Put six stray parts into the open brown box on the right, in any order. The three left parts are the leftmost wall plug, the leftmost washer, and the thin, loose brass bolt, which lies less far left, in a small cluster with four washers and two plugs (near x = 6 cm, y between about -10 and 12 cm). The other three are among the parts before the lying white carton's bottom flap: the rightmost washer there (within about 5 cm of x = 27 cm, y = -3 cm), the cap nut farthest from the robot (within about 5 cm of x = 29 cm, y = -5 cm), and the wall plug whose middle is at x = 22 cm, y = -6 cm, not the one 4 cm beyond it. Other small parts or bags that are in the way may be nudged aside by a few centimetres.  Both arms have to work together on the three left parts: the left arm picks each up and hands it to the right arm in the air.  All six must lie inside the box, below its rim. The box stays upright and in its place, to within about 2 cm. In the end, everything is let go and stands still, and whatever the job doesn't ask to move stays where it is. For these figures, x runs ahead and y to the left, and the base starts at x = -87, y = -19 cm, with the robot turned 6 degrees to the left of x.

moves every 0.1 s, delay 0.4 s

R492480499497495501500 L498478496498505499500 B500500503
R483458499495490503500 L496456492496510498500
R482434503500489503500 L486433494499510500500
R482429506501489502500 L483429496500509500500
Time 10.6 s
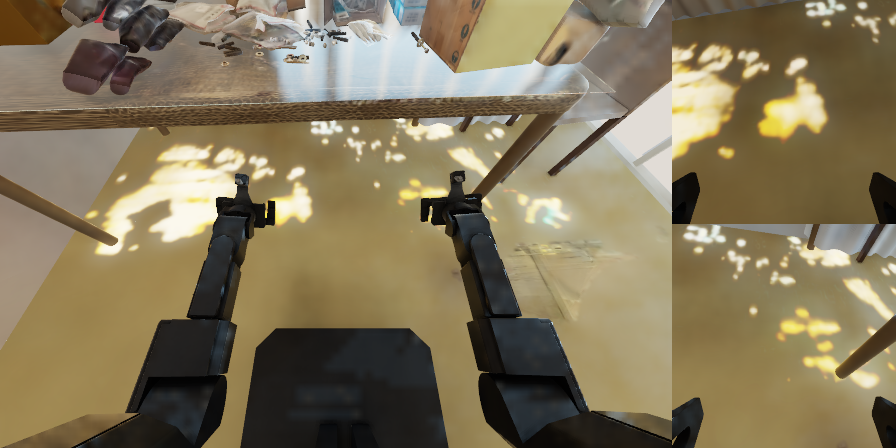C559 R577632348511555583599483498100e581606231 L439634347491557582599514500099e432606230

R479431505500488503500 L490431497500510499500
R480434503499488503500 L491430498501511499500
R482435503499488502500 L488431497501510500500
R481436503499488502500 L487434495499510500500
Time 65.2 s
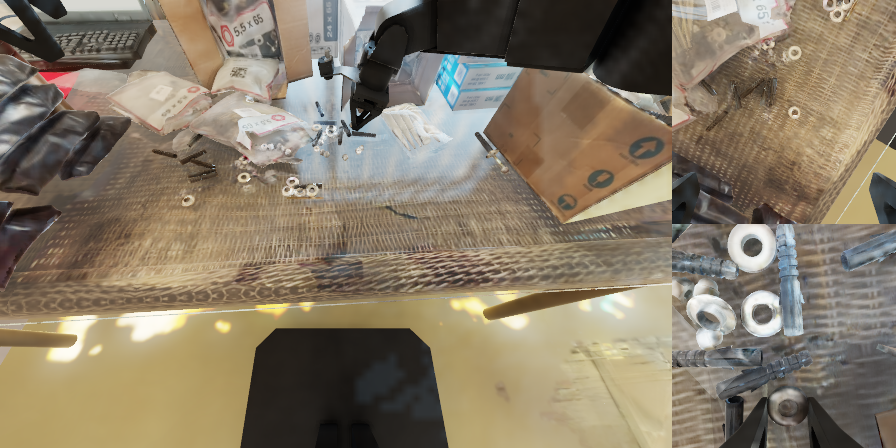C560 R509583364474597503509499600023e572507314 L433524317518598511550501413099e376483251

R501502499
R501502499
R501502499
R501502499
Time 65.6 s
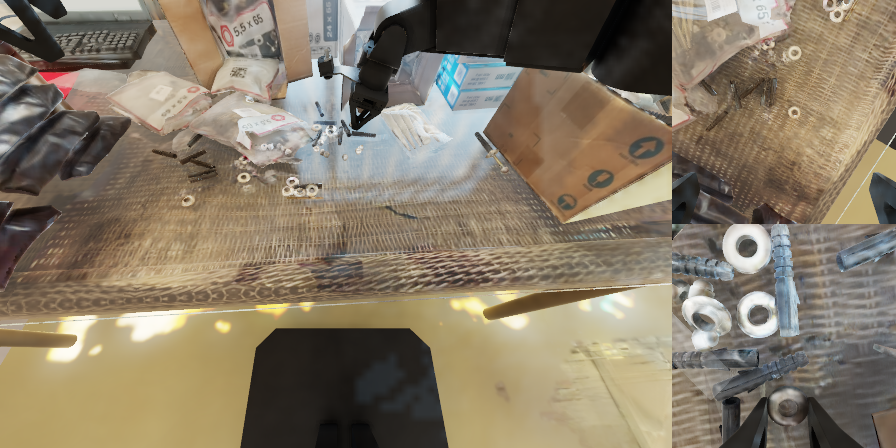C560 R509583364475597503509499600023e572507314 L433524317518598511550501413099e376483251

R501502499
R501502499
R501502499
R503487496 L497504502500503501460
R505472494 L494509505500505501460
R504458494 L491512509499504501460
R503461501504500501490 L493509508498502501463e505493504
R504458500504501502490 L492509508499502501479e505491504
R507458493 L491507508500505503493
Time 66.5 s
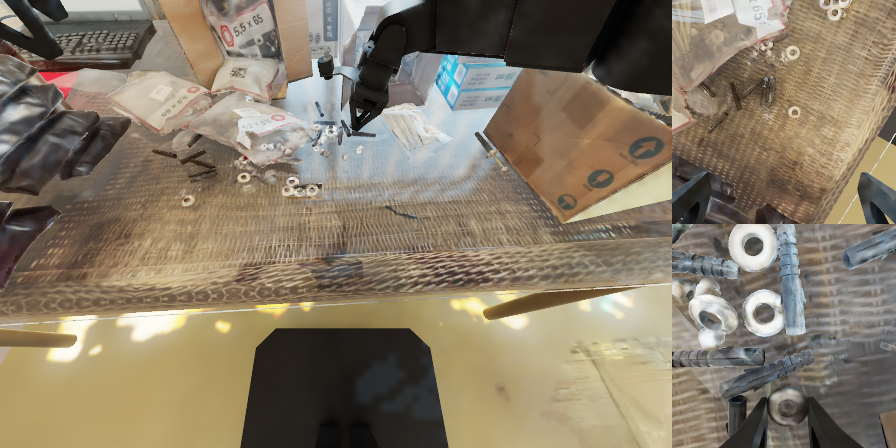C560 R510582362475597500510502600023e572507314 L433524317518598511546501411075e376483251

R509452492503501502490e526479488 L490508510500505503500
R505458498504501502490e519484491 L493507508
R506464492503501503490 L494510507499502501500
R515468486502504501490 L493511508499505502500
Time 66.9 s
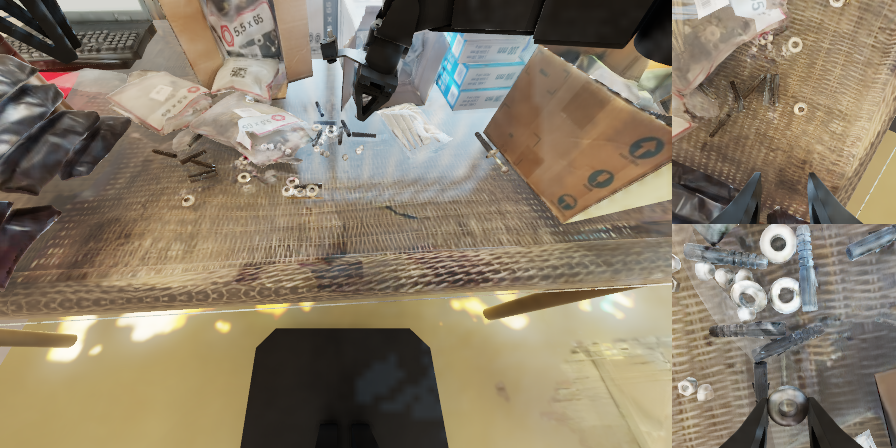C560 R512573359477597500511503599023e577501312 L430528319517598508540500408027e377482252

R522462482503504502490 L491513510498505502500
R515468490504502502490 L493509508499502502500
R514474487503502501490 L493509507499502502500
R517475483502504500490 L493511507500505502500
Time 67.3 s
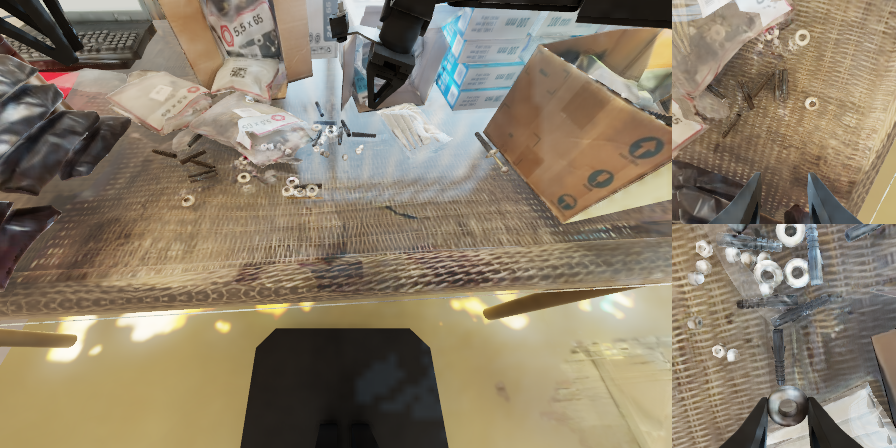C560 R517564356478598500515503599023e584497309 L428530321516598508533502406027e377482254

R525470478503505501490 L491513510499505502500
R518474487503504501490 L494508507499503501500e505496507
R517478485502503500490 L494508508500503501500e506495508
R519478482502504500490 L492509508500505503500
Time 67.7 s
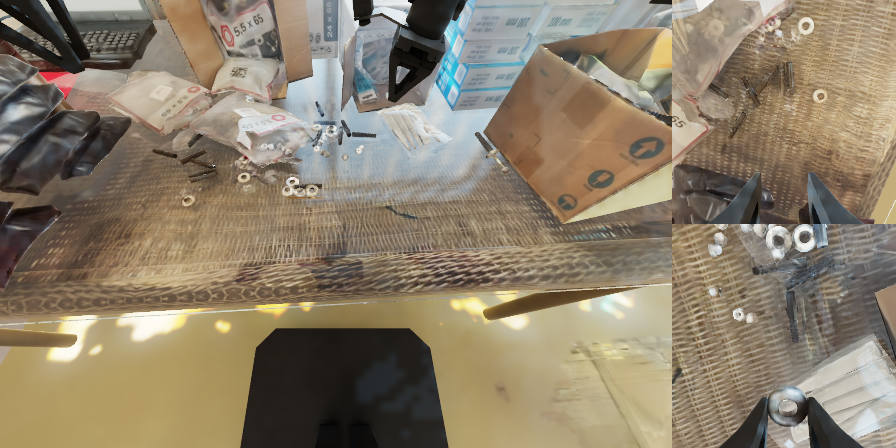C560 R525558350478598502522503598023e594492303 L425534323514599506526503404027e378483257

R526472478503505500490 L490509510499504503500
R519476487503504500490e518481476 L493508507
R515479486503503500490e515481478 L494509508499503501500
R520478483503504499490 L493510508500506502500
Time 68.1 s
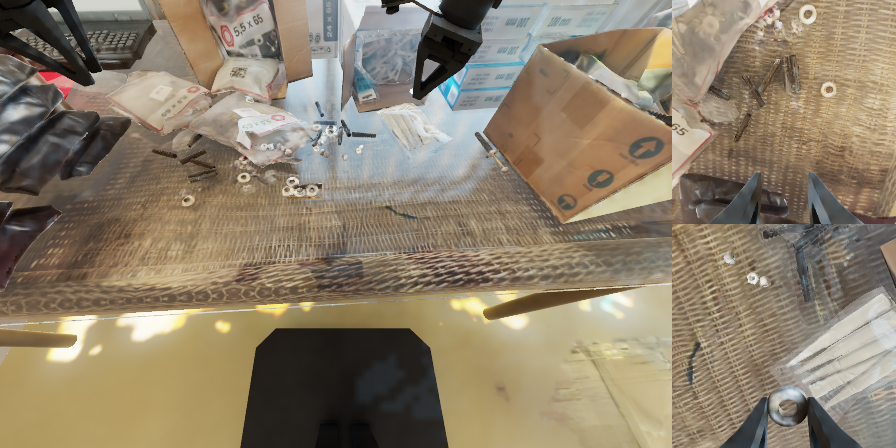C560 R533553344480598503529503596023e603488297 L423537325513599505519502402027e380483260

R526474478503505501490 L491512510499504502500
R519478487503504501490 L495506508
R516479485502503500490 L495506509501503502500
R519478482502505500490e515485471 L495508509501506502500
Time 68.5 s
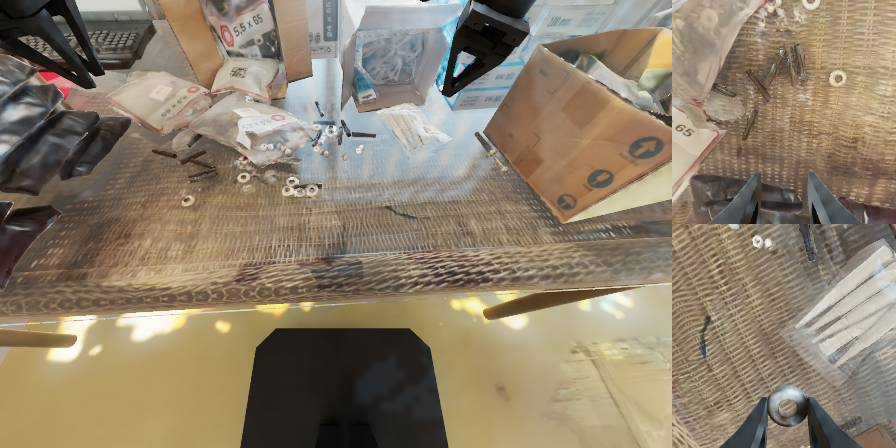C560 R542548338482598505536502593023e611484289 L420541328510599503512502401027e381483263

R526474479504506500490e521485462 L494510509499506501500
R519478487504504500490 L495506508
R516482487503503501490 L495506509501502501500
R523481486502504500490 L494508509501505502500
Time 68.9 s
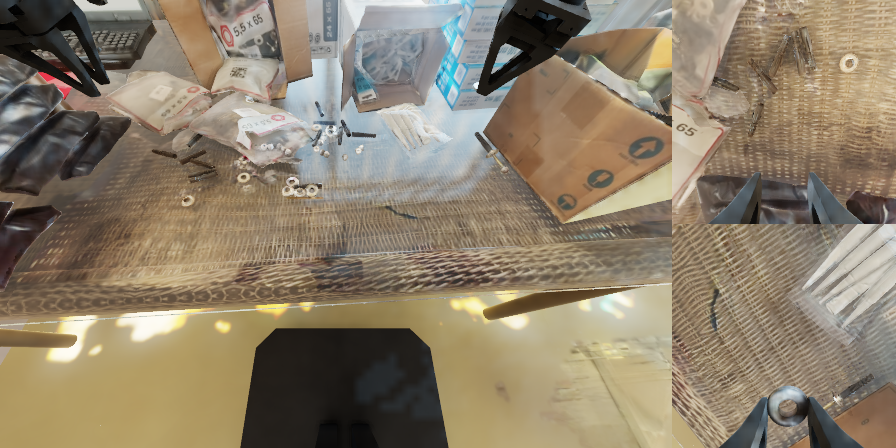C560 R551544331483598505543503590023e618482280 L418544330508600502505502400027e382485266

R530477483503506500490 L494511510499506501500e506504512
R520480491504504501490 L496507508500503501500e506500509
R519484494504502501490 L496506508500502501500
R528485495503502500490 L493509507500505502500
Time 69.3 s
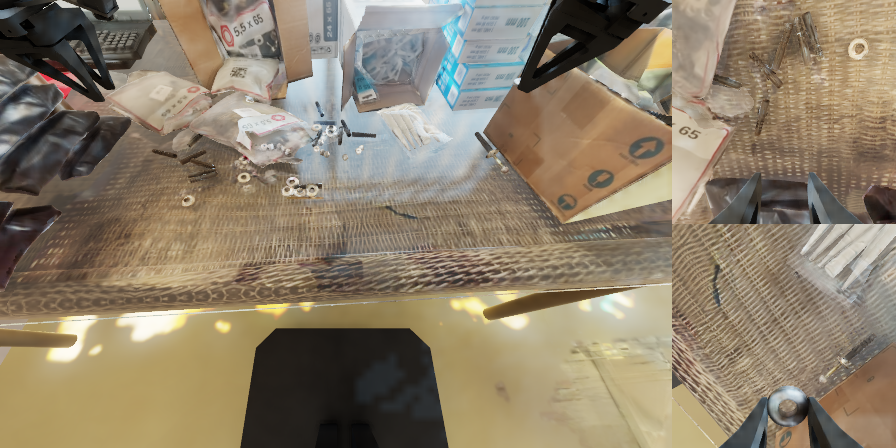C560 R560539325485599506549502587023e624480270 L415547332506600502498502400027e383487269

R536482497504504501490 L492512510500505502500
R525484501504504502490 L496507508500503500500
R525486507504503501490 L498508508500503500500
R531488509504501500490e506502486 L496511509500505501500
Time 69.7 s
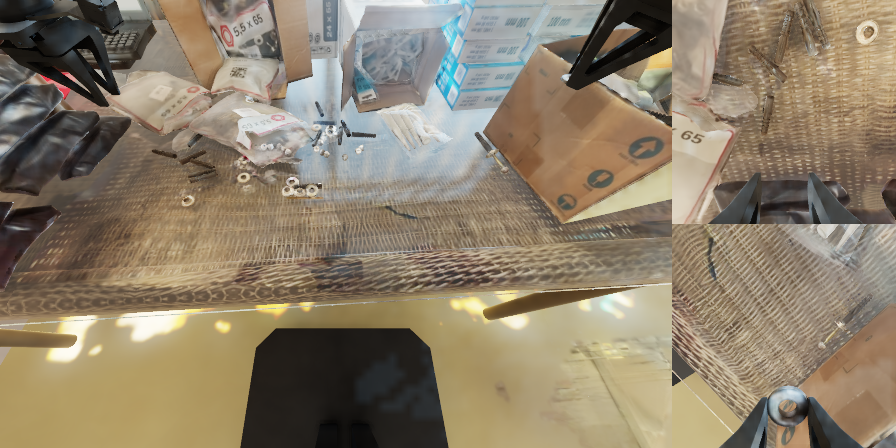C560 R570536321487599506553502585023e630481261 L413551334505600501490501400027e384488272

R539488512504503501490 L496516509499505501500
R529488509504504501490 L497511507
R527489511504504501490 L499508506500503499500
R532491510504501500490 L495511507501505501500
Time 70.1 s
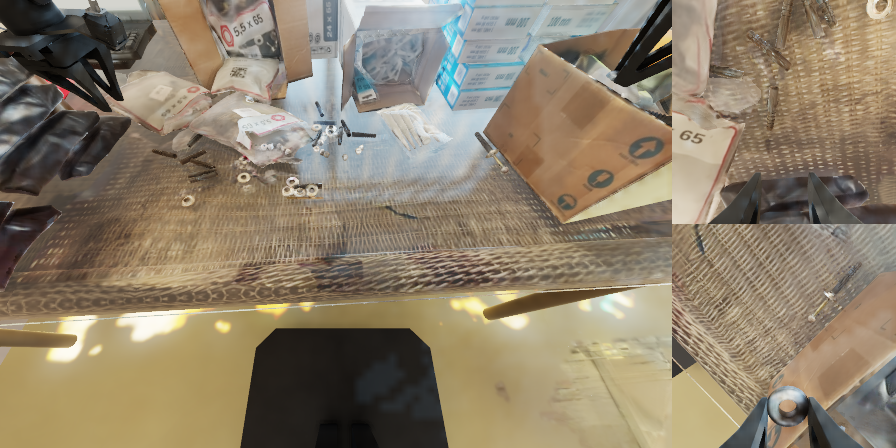C560 R579534320487599506554502584023e635484255 L410554336503600501484501401027e384492274

R541494514504503501490 L501511505499506500500
R529494510503504501490 L501509503500505502500
R522507508502504501490 L508512501499503499500
R518518506 L503520500499503500500
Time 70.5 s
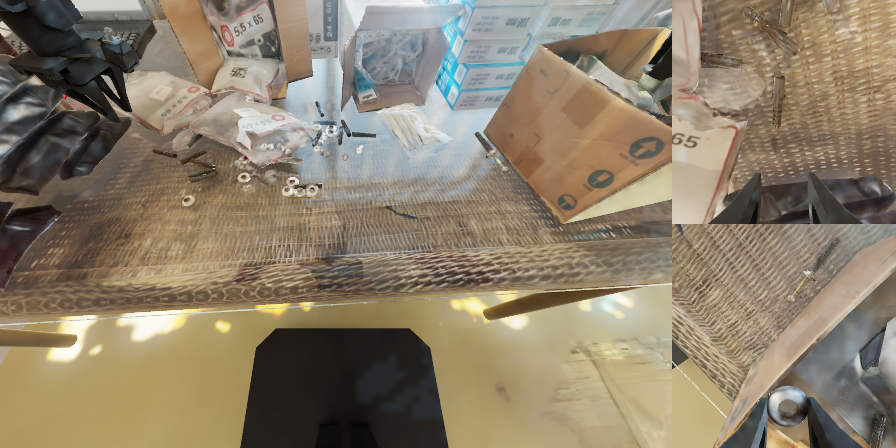C560 R592534323487599506554502584023e636486252 L407561339501600500479500402027e386494277

R522524505 L503523500e503503505
R517513503 L504513499e506492503
R508508503 L498507497499502503500
R503509504504500500490 L502507501
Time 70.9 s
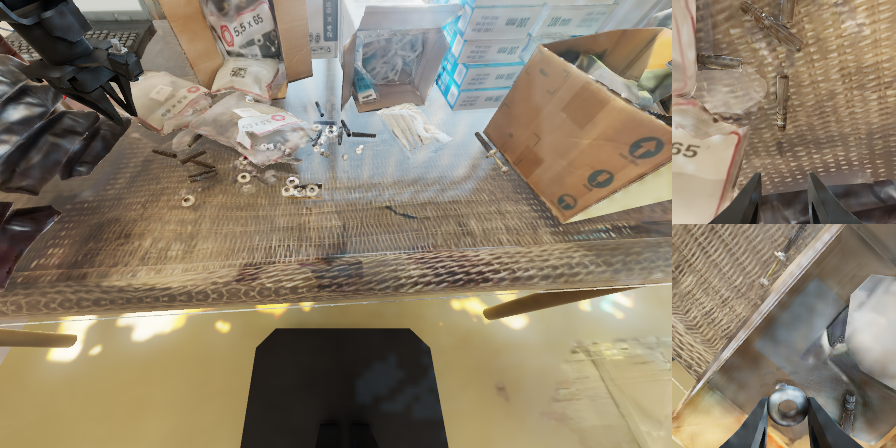C560 R600534326486599508556501583023e637488251 L406563341500600500475500403027e387494279

R502512501 L503509500
R502509499 L503511499e506494504
R500506500 L503510499e507492504
R499504500 L499505497499502503500
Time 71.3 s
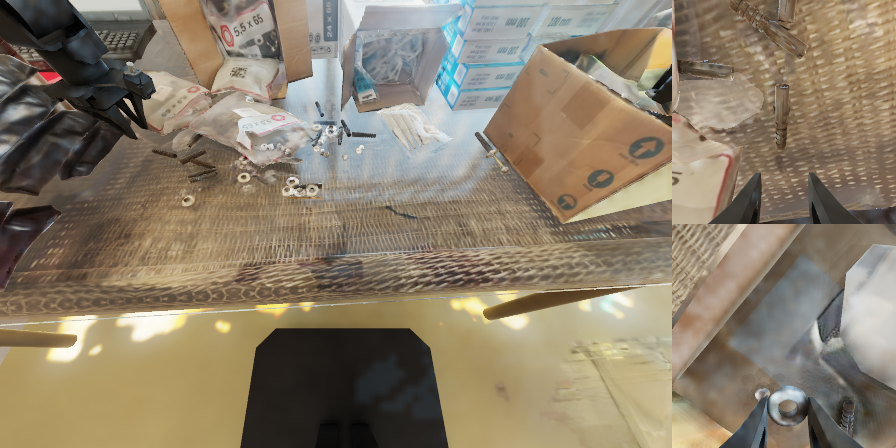C560 R606545327486599509557501582023e638491251 L406570341501600500474500403027e388494280

R500503500 L502502500
R500501501 L502503500
R500501501 L501504500
R500502500e503508497 L501505499
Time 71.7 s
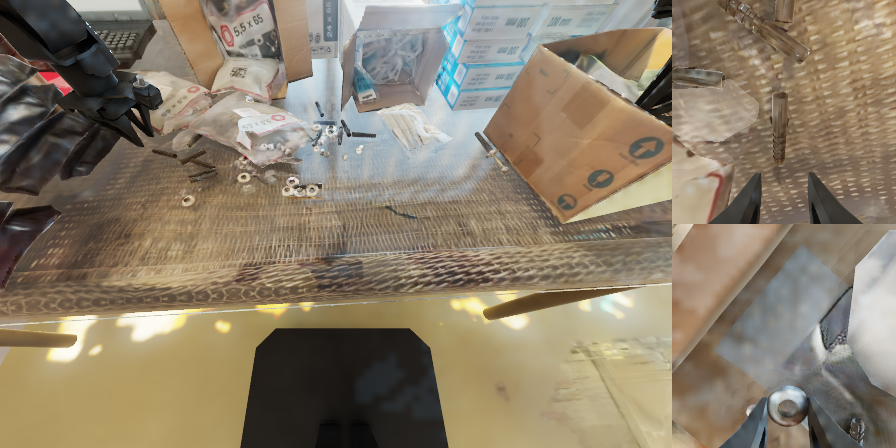C560 R607550327486599509557501582023e639493252 L406574341501600498474499403027e389494281

Re503508497 L501505499
R499494502 L501505498
R500491503503500500490 L501504498
R499491503 L501503498
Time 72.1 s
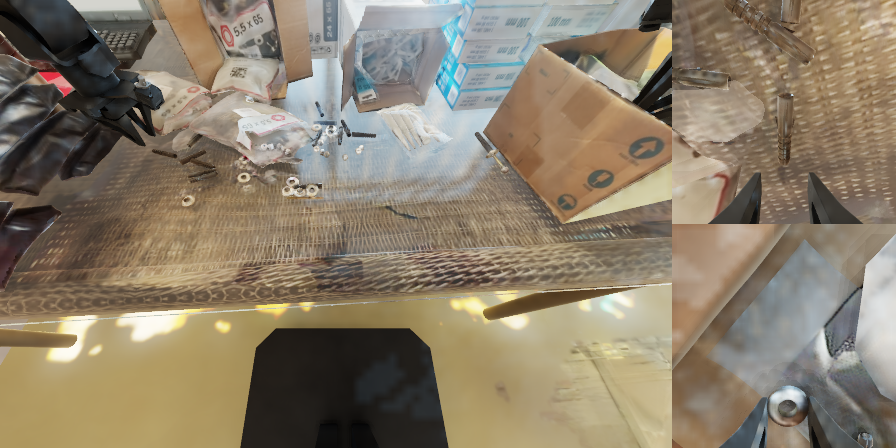C560 R607553327486599509557501582023e639493252 L407574341501600500474500404027e389493281

R499491503503500500490 L501503498
R499492503503500500490 L502503498
R499493502 L501503499
R500495501 L501502499
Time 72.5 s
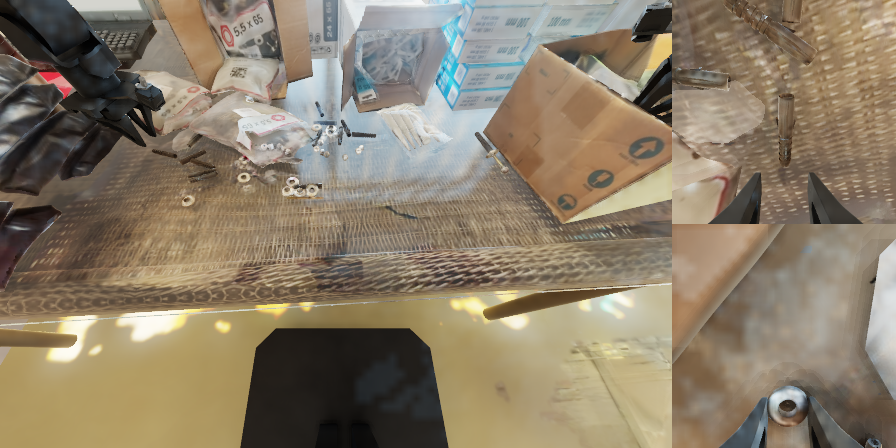C560 R607555326486599507557502582023e639495252 L407575341501600500474500404027e389494282

R500497501
R501498501
hold
hold
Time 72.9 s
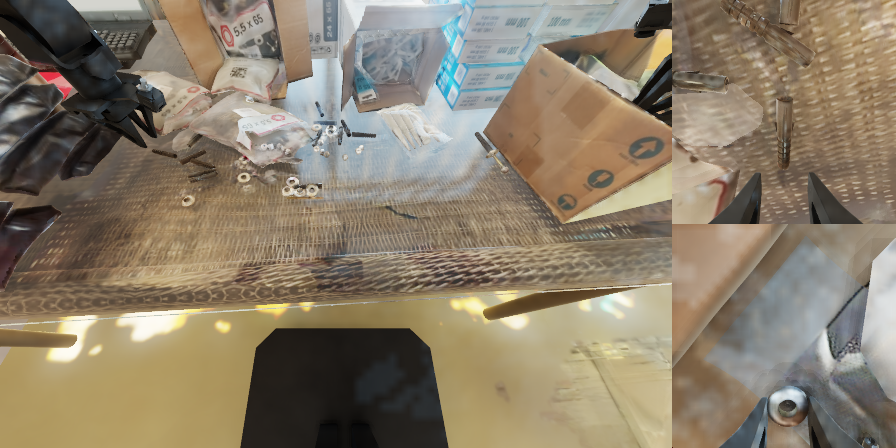C560 R607554327486599509557501582023e640495252 L407575341501600500473500404027e389494282

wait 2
R500499501501500500514 L499503500
R500499500500500500514 L499506500
R500500500500500500513 L498508500
L499508500
L499507500
L499507500
L499506500
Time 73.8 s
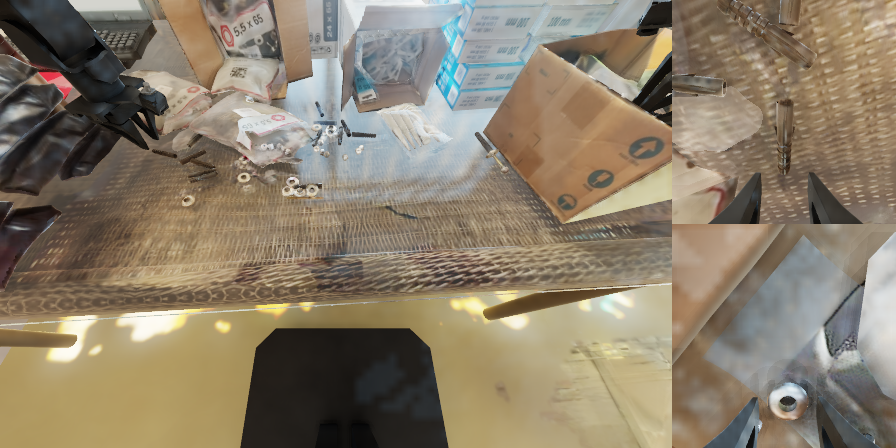C560 R607554327487599509557500582035e640495252 L407577341501600499473500404027e389495282

L499507500
L499507500
L499506500
L499506500
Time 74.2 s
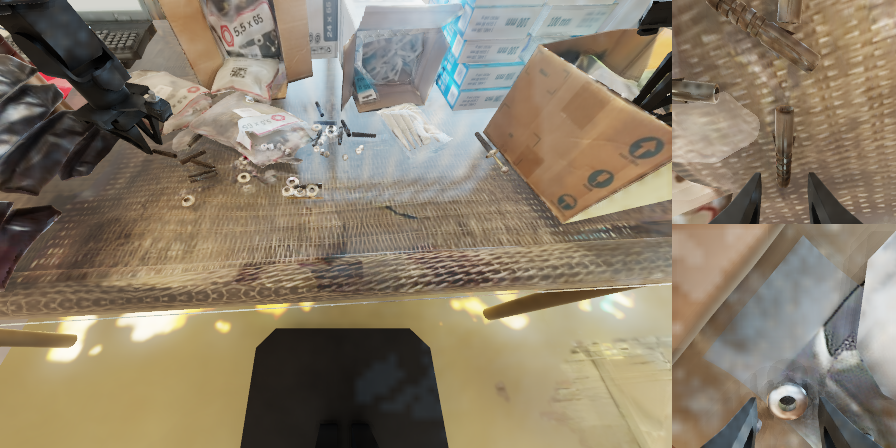C560 R607554327487599509557500582036e640495252 L407580341501600499473500404027e389496283

L499507501
L499507500
L500500500
hold
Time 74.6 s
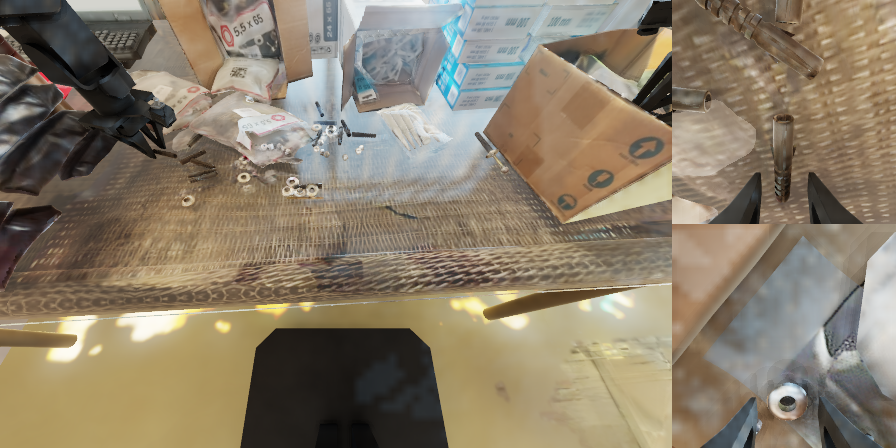C560 R607554327487599510557500582036e640495252 L407582341501600499473500404027e389497283

hold
hold
hold
L500500500500500500473
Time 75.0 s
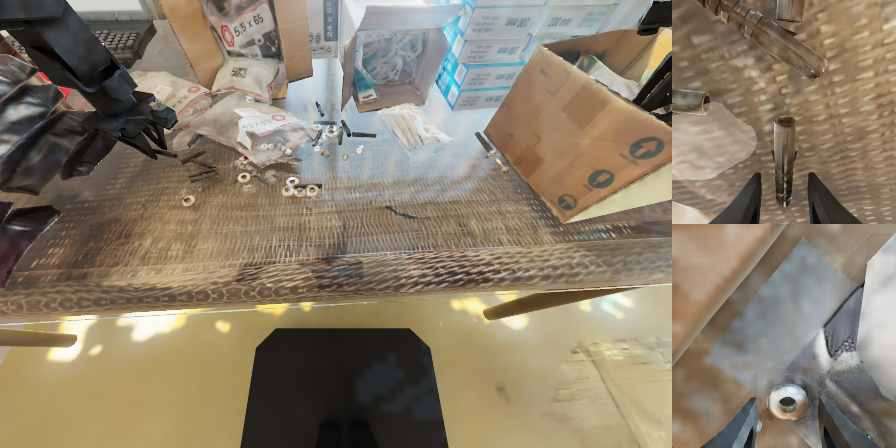C560 R607554327487599510557500582036e640495252 L407583341501600500473500404027e389498283

L500500500500500500473
L500500500500500499486
L500500500500500500493
L499500501500500500493
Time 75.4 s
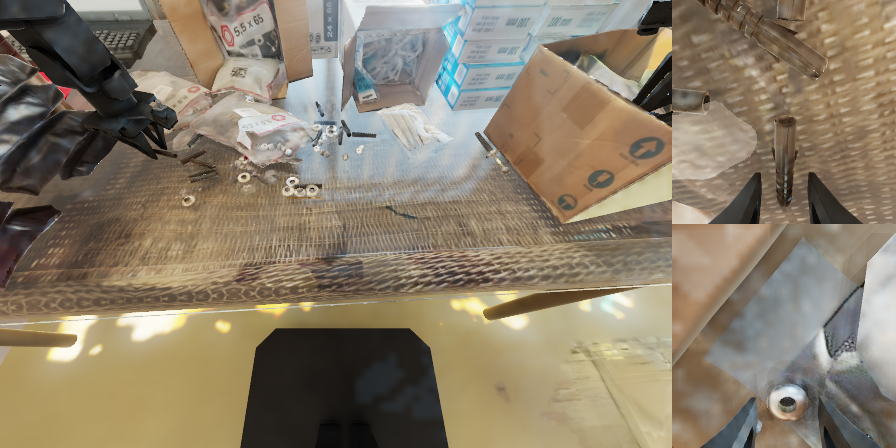C560 R607554327487599510557500582036e640495252 L407583341500600500473500404020e389497283

L500500500500500499493
hold
hold
hold
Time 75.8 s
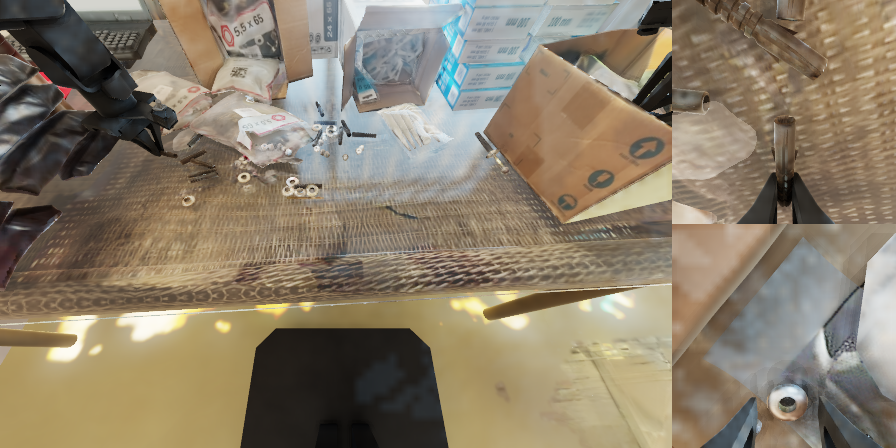C560 R607554327487599510557500582036e640495252 L407583341500600500473500404008e389498283

hold
R500482500 L501478499
R500465500 L503455499
R495453503503499502500 L522448501501499491493
R490453503504499503500 L538458496501499485492
R485464501504498504500 L536478491498500487493
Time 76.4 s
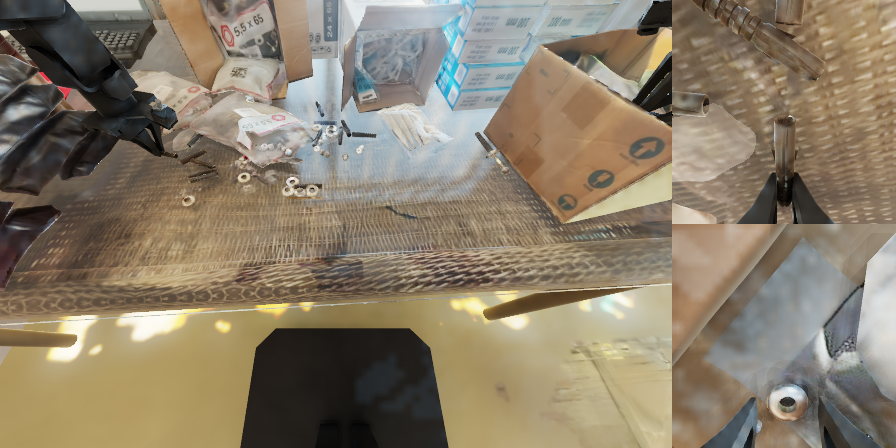C560 R607554327487599510557500582036e640495252 L407583341501600499473500404008e389497283

R482472500504497505500 L533485489498501489492
R482479497503497504500 L530487491498500489492
R476483496504496505500 L531487490498501490492
R470487494504494507500e498492497 L533487491498500489493
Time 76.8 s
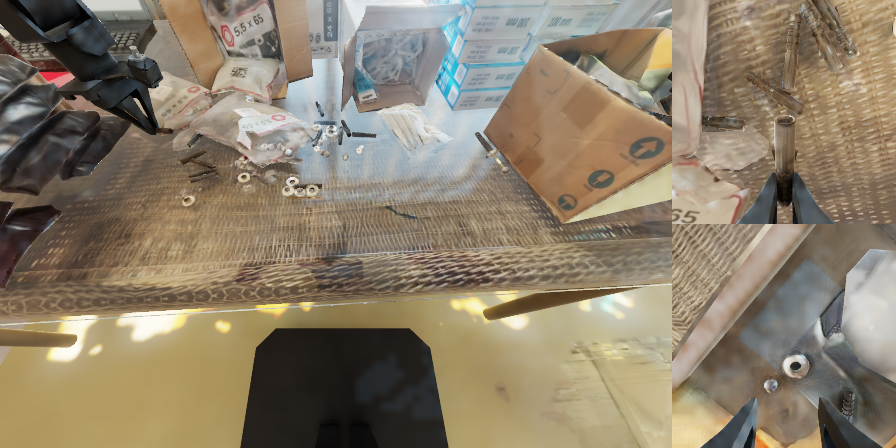C560 R606540326484598509557502582036e639492250 L416568339514599496475500403008e389491280

R470491493504494508500e499494497 L533487490498501490493
R472495492503495507500 L533487489498502489493e498502499
R470499491502495507500 L534487489498502489493e497505499
R471499490502494507500 L535488490498501487493
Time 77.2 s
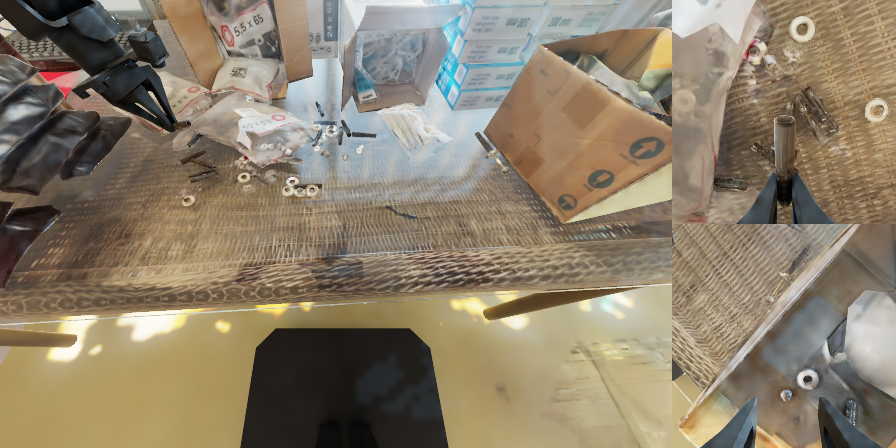C560 R598530325474596514554502584036e639491248 L431562334534594492476501403008e390488280

R471498490503494508500 L532490488498500488493
R471497491504495508500 L534488488497500487493
R472500490503495508500 L532489486497501488493
R473502489502495508500 L532490487498501488493e496511500
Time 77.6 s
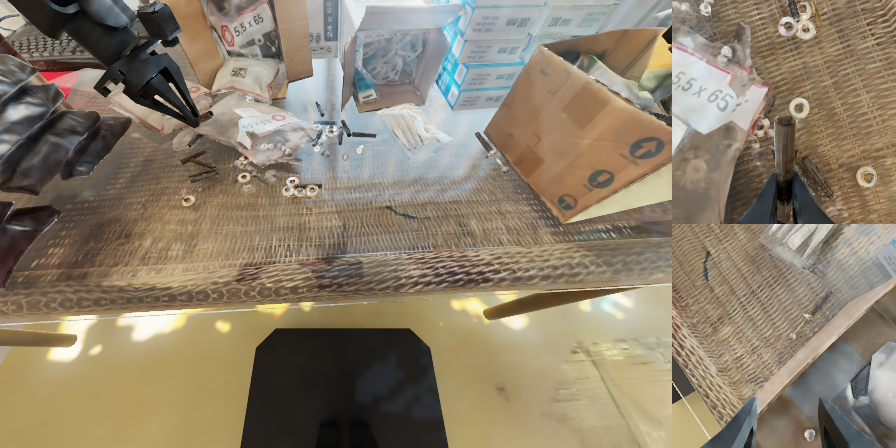C560 R588528324464592517550503587036e639490247 L444558331547588489476501403008e390488280

R473502490502496508500 L534489485497501487493e495514501
R474501490503496508500 L533488486497501487493
R473501489503495507500 L531488487498501488493
R473501490503495507500 L535486487498500487493
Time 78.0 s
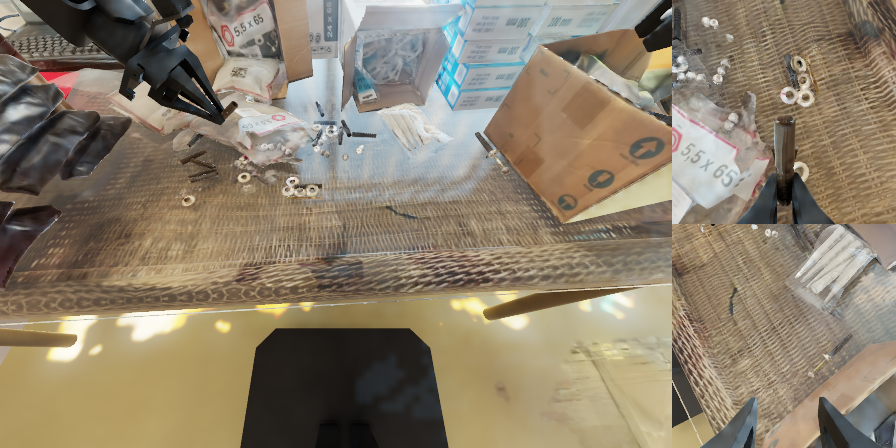C560 R575526321451585520543504590036e639490247 L458553327563576487478502402008e390488280

R473501490502495507500 L534488486497501487493
R473502491502495507500 L534488484497502488493
R472502491503495507500e500507508 L537487486497501487493
R471502490503494506500e499506510 L537487484498503488493e503513509
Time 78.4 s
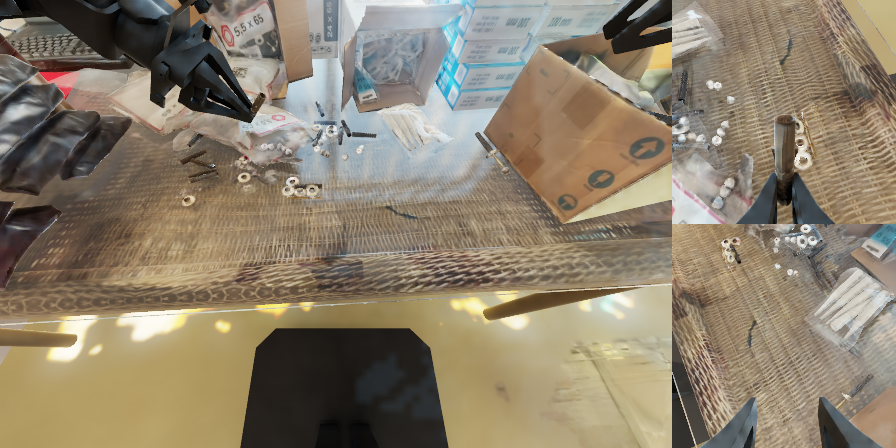C560 R564525318439577521538505592036e640491247 L471549324576563486480502402008e389493281

R469501489503494507500 L536487483498503488493e504516510
R469500490504494506500 L537486484497501486493
R471501489503494506500 L535486484497502487493
R471502489503494507500 L535487483498503488493
